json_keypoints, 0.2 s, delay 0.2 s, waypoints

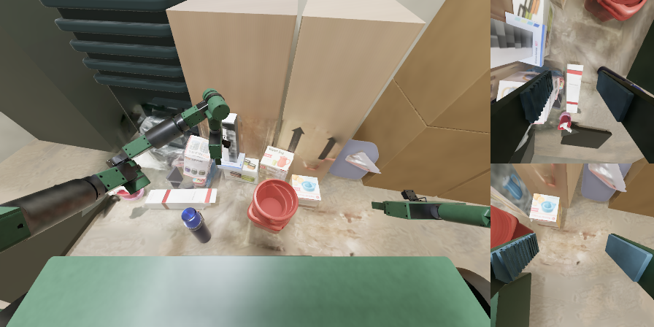R 383 -495 422, 49 -1 -87, -1 -100 0, 86. L 615 122 412, 0 5 -100, -100 -7 0, 55. Base. Camera 139 1 972, 62 1 -79, 0 -100 -1
{"right": {"points": [323.7, -494.3, 526.4, 383.3, -441.9, 421.9, 382.6, -547.9, 422.1]}, "left": {"points": [615.2, 116.4, 531.9, 577.3, 119.9, 412.1, 652.0, 125.1, 412.0]}, "base": [0.0, 0.0, 0.000]}

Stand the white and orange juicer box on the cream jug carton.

{"right": {"points": [323.8, -495.7, 527.1, 383.4, -442.2, 423.2, 382.9, -547.9, 422.3]}, "left": {"points": [615.0, 117.1, 531.4, 577.8, 119.6, 411.5, 651.1, 124.8, 411.4]}, "base": [3.5, -15.0, -0.039]}
